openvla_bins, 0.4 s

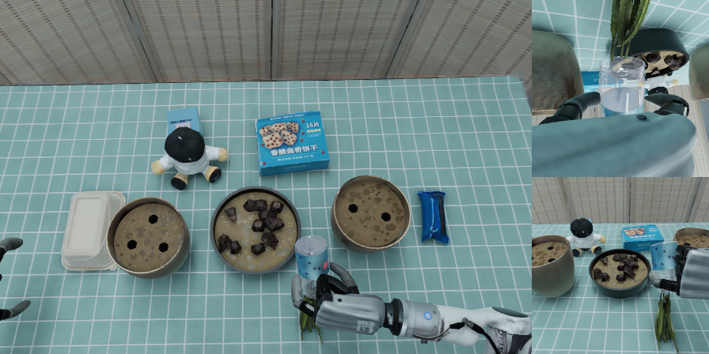R 94 175 709, -31 -50 81, -94 25 -21, 57, tips 0 95 131, -8 145 145, -13 84 77, -31 89 70, -47 89 61. L -434 173 677, 36 -12 93, -7 -99 -11, 96, tips -1 70 144, 10 156 152, 17 85 87, 30 82 75, 47 84 65. Camera 861, -1 -39 -92

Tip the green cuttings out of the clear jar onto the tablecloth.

132 125 117 128 128 128 83 128 128 128 128 128 128 128 128 128 128 128 128 128 128 128 128 128 128 128 128 128 253 128 128 128 128 128 128 128 128 128 128 128 128 128 128 128
